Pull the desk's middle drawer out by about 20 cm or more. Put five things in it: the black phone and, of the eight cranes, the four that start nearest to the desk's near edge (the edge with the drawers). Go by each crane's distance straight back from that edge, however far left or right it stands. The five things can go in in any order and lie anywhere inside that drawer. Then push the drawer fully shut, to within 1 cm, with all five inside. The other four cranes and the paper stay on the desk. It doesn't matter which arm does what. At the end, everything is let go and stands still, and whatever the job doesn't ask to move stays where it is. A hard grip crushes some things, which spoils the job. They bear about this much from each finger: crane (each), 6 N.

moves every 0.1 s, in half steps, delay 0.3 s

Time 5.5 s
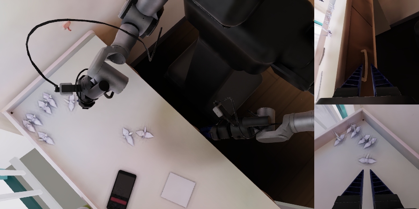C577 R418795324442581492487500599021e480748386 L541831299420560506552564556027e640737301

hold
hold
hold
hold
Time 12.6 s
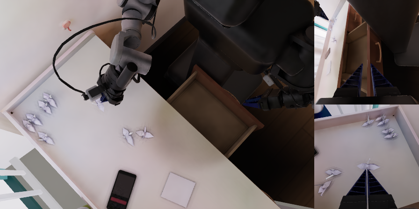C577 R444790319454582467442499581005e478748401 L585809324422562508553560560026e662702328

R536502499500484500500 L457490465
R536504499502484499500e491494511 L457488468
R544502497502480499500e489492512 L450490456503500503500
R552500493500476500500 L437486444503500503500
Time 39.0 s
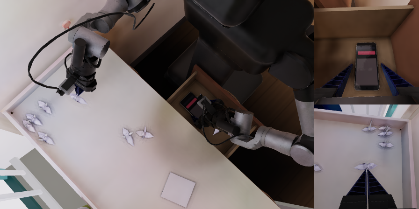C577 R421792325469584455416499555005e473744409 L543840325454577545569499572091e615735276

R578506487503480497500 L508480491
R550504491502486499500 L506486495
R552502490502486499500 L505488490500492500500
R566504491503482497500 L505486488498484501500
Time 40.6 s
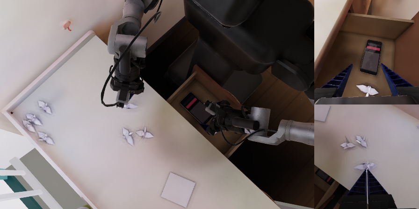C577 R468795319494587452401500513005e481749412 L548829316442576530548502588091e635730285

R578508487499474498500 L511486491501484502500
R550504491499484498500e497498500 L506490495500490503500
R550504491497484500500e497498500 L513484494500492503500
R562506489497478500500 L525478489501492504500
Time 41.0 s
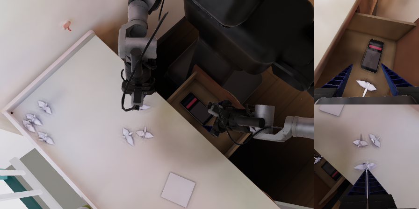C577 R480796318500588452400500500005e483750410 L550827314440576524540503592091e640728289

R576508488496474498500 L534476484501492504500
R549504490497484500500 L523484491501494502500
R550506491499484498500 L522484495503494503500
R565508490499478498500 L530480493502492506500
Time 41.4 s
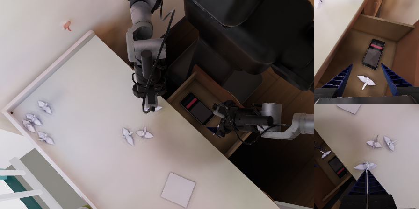C577 R492798316508587451401501486005e483750410 L554824312436574520534504594091e645724292

R576510488496474498500 L540482492501492504500
R548508491497484500500 L526488496
R549510493499484498500 L525486495501494502500
R563510488497478500500 L530480493501492504500
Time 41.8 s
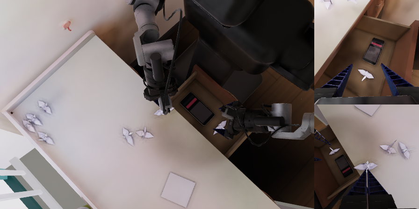C577 R504799314515586452404501472005e485752408 L560820310433572518530504595091e649718293

R576512488497476500500 L539480493501492504500
R549508493499484498500 L526486496501494502500
R549508493499484498500 L527488495501494502500
R562510489497478500500 L533482496501492504500
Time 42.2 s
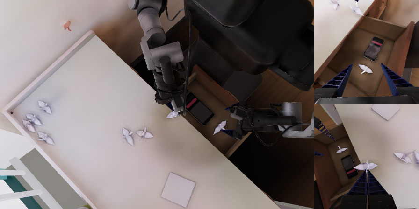C577 R516801313522585453409501459005e487753405 L566817309430570515525504597091e653712295

R576512488497474500500 L543484495501490504500
R546510492500484500500 L529490497501494502500
R546512492499484498500 L531492503501494502500
R560518491497476500500 L536488509502492506500
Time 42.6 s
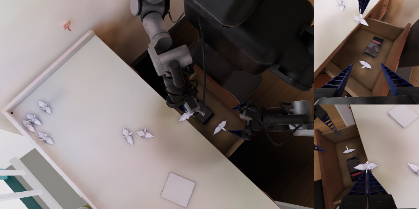C577 R528803311529584455415501447005e489754402 L572813308428568511520505598091e655706296

R574522492497472500500 L547490512503490503500
R564534493497480500500e501498470 L545494519503490503500
R556546495499486498500e502498477 L543496523503490503500
R550552497499488498500 L542500528504490502500
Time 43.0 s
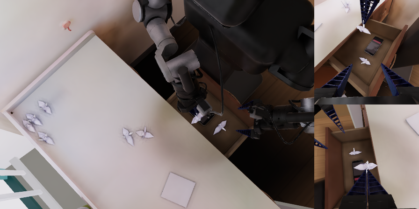C577 R539806309536584459424501435005e492755397 L579811308425566508514504599091e657702299

R541558496499492498500 L537502534507490502500
R531566500 L532504538505492503500
R525568502 L530506535504492502500e510504536
R518546503499500498500e501500492 L521506524503494500500e507502530
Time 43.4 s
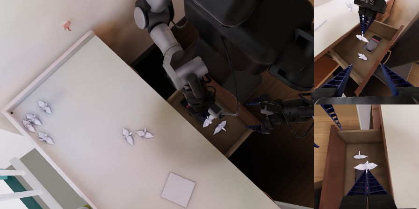C577 R550815308541582461431500428005e494755393 L587810313423564504507503600091e659699303

R514538504e494498490 L516504515501494502500
R508538501 L514502517
R511536501 L515504521503496500500
R512526498 L510502518
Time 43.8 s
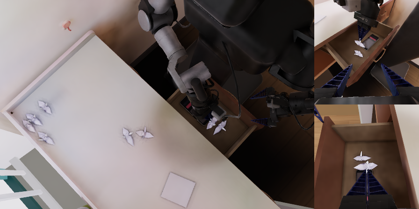C577 R555826308542582460431500428005e497756392 L592810318422562501502501600091e661700309

R510522502 L507502515
R508518501 L506502513503498500500
R508516501e491496487 L506502510
R507514499e488494486 L506502510501498502500
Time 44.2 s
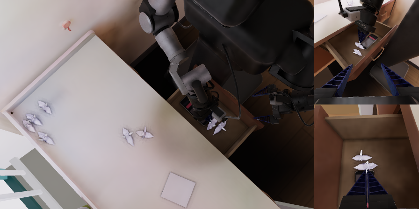C577 R556832308542582460431500428005e498756390 L595811321422562500500501600091e661701311

R503514500 L505502509
R501514502 L505502512503498500500
R507510499 L503500510
R506506500 L502500509
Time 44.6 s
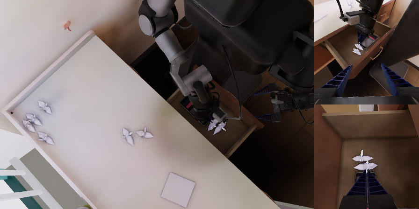C577 R557835308542582460431500428005e497755388 L596811323421562499499500600091e661701312

R506502500 L501500504
hold
Re493498495
Re493498495
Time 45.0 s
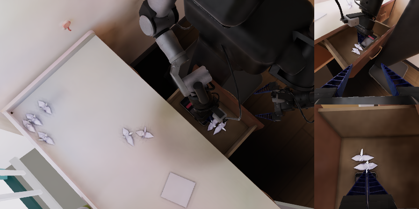C577 R557837308541582460431500428005e498755388 L597811324421562499498500600091e661701313

hold
hold
hold
hold
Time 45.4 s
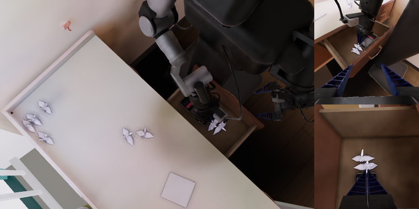C577 R558837308542582460431500428005e497755387 L597811324421562499498499600091e661701313

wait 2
R500500500499500498515 L496510501500498500460
R500498500499500498515 L493522504500498500460
R492478506500500500509 L493526504500500500460
R489456512 L494526502500502500460
R477442507499504498500 L493528501500500500460
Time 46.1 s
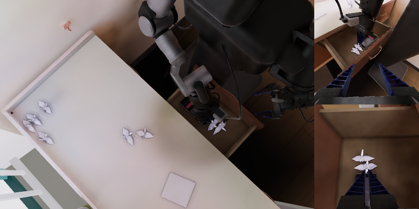C577 R558837308542581460431500428014e497755388 L596812324421561498497499600068e661703314

R468436506499510498500e461490522 L492528499500500500471
R473450505499510498500e467490517 L493522498500500500489
R470452502497510500500 L492528494
R459446504497514500500 L489536491
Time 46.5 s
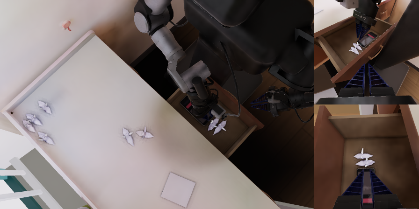C577 R554829310541582460429501429019e492754391 L594818325421561499498499600006e660708315

R453442506497516500500 L488540486
R474462504499510498500 L492526491
R469470503499512498500 L497508497
R448466507499520498500
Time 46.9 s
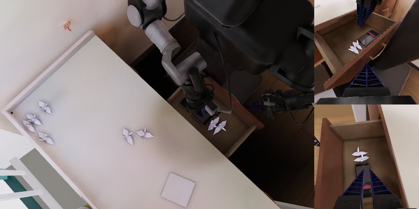C577 R546819312537582456423500436019e486752396 L592824323421561498497499600000e658714315

R436460507499522498500
R466472503499512498500
R463478503497514500500
R446476507499522498500
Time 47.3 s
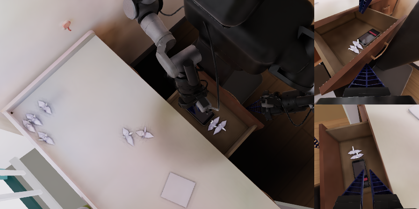C577 R537812314532582452416500445019e483751401 L591826322421561498497499600000e657716315

R431472511500524500500
R460480505499514498500
R460482500497514500500
R443476498499522498500
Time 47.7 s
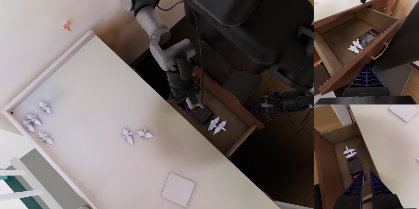C577 R527807315525582448410500456019e480749407 L591826323421561499497499600000e657716315

R428472498500526500500
R459482498498514501500
R461484491498514501500
R445480484499524498500
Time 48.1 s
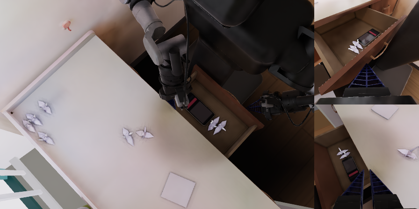C577 R516803316518582445405501469019e478747411 L591826323421561499497499600000e657716315

R437476478499526498500
R440480472500524500500
R442482463498526501500
R446482464497524500500
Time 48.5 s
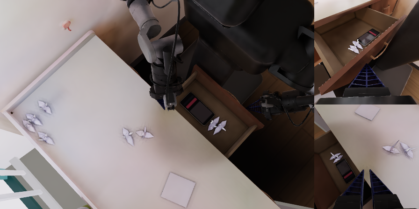C577 R505800314510582443401500483019e477746412 L592826323421561499497499600000e657716315

R470490481497512500500
R476492481500510500500
R478494477500512500500
R475490474497512500500
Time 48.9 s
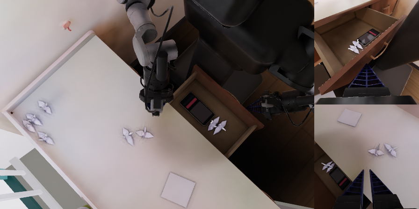C577 R495797308501582442400500499019e477747407 L592826323421561499497499600000e657716315

R479494481499510498500
R481494484500508500500
R486496486500506500500
R490496488498506501500
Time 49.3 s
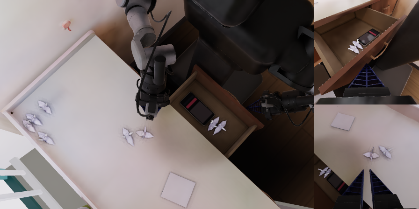C577 R490796304496582442400500507019e477748404 L592826323421561499498499600000e657716315

R488496489497506500500
R491496489499504498500
R490494488500504500500
R494494490
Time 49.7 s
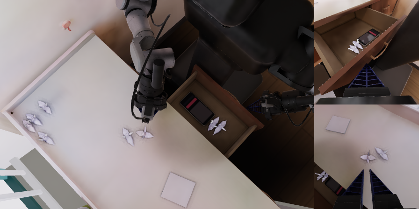C577 R487796302493582443401500512019e477748401 L592826323421561499497499600000e657716315

R496496495
hold
hold
hold
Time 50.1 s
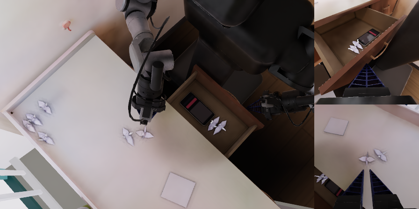C577 R486795301492582443401500513019e477748400 L592826323421561499497499600000e657716315

R497514487
R498528479
R498530479
R500518487
R499514490
R501514489
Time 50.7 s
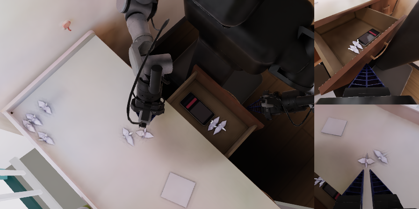C577 R485798298492582443401500514019e478748398 L592826323421561499497499600000e657716315

R501514489
R501512489
R501512489
R502512490
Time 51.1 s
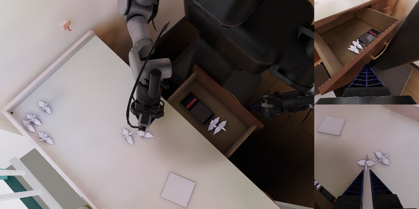C577 R485802296492582443401500514019e479749397 L592826323421561499497499600000e657716315

R501512492
R500508494
R503502497
R503500497
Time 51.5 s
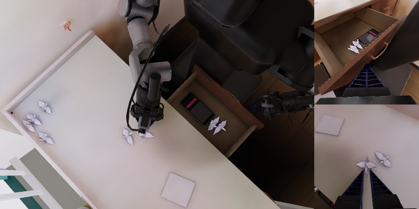C577 R484804294492582443401500514019e479749396 L592826323421561499497499600000e657716315

hold
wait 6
R500500500500502500487
R500500500500502500487
R501500502500500500495
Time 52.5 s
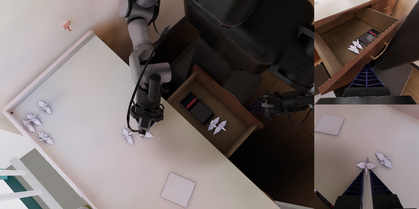C577 R485805294492582443401500514019e480749395 L592826323421561499497499600000e657716315

hold
hold
hold
hold
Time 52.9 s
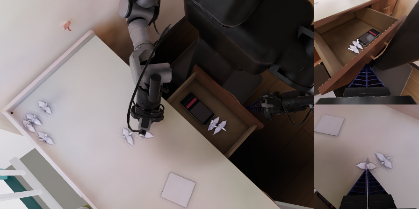C577 R485804293492581443401500514004e480749395 L592826323421561499497499600000e657716315

hold
R500488506
R499476508
R502440514
R501408520
R500432506
R497474497
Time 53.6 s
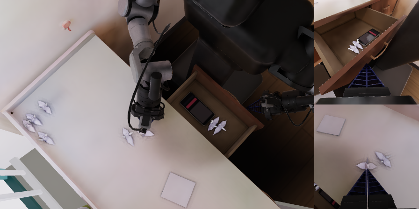C577 R485801296492582443401500514004e479749396 L592826323421561499497499600000e657716315

hold
hold
hold
R526498512500488500500
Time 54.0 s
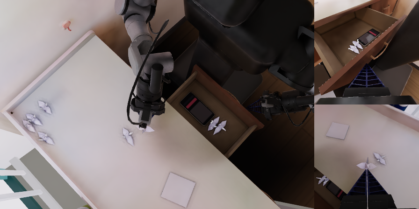C577 R485791297492582443401500514004e476747396 L592826323421561499497499600000e657716315

R553498526502474499500
R546502524502478499500
R543500523500476500500
R560500530500468500500
R546500524502478499500
R547502521503478500500
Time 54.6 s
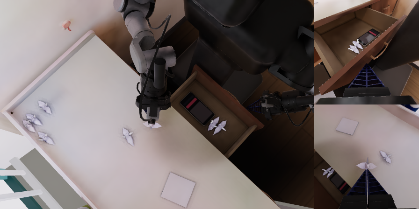C577 R493791301500582443400500499004e475747399 L592826323421561499497499600000e657716315

R557504527501470502500
R545502522500478500500
R545508519502476499500
R561514522503468500500
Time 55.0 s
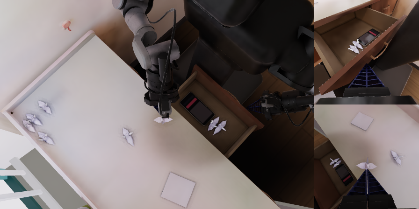C577 R504791307511583445402500480004e474746401 L592826323421561499497499600000e657716315

R541510515501478502500
R542514512500478500500
R556524513499472498500
R546524514500478500500
